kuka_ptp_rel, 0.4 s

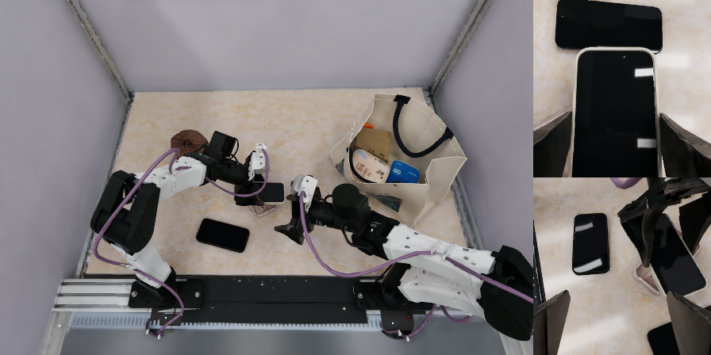R joints 50 58 25 17 -19 -6, 175 -18 172, 32 91 -26, 94 -34 -1, 86. L joints -26 98 57 -17 50 44, 280 45 87, -4 -84 -54, -99 -2 10, 75. Camera -163 -5 955, 49 4 -87, 1 -100 -4

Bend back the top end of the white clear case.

L: PTP_REL {A1 0.37, A2 -2.97, A3 0.64, A4 -14.62, A5 3.09, A6 13.02}
L: GRIP(59.8)
